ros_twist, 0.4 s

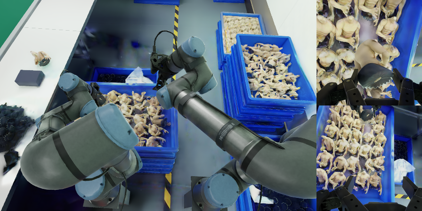R 460 34 870, 15 49 -86, 97 9 23, 87. L 438 334 703, 31 -9 -95, 95 7 30, 64. Camera -92 -14 1600, 50 2 -87, 5 -100 0

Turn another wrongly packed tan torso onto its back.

right_twist: {linear: {x: 0.000, y: 0.000, z: 0.000}, angular: {x: 0.00, y: 0.00, z: 0.00}}
right_gripper: {position: 0.087}
left_twist: {linear: {x: -0.082, y: -0.067, z: 0.075}, angular: {x: -0.57, y: 0.13, z: -0.28}}
left_gripper: {position: 0.023}
